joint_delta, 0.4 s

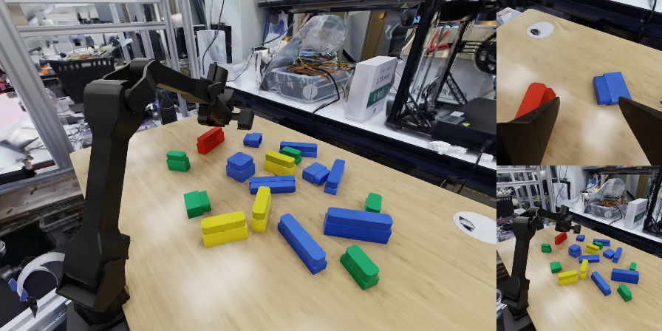R joints 37 123 97 -17 2 1, 467 351 89, 60 42 -69, 58 -81 1, 73. Camera 110 -314 414, 44 71 -55, 84 -55 -4

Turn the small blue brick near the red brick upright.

R419614642441402401504
